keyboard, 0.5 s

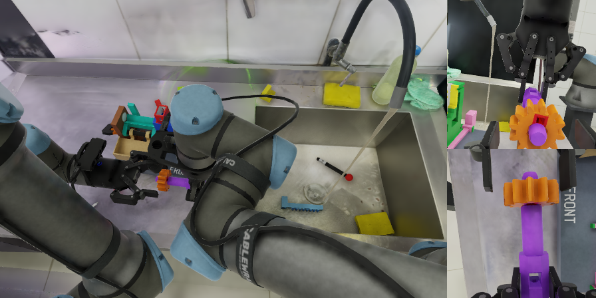R -85 628 250, -12 99 3, 16 -1 99, 29. L -178 634 264, 99 -2 -15, -16 -18 -97, 75. Camera 1020, -4 88 48, 100 4 0

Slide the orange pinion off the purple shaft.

R> x29 L> d3 s1 x40
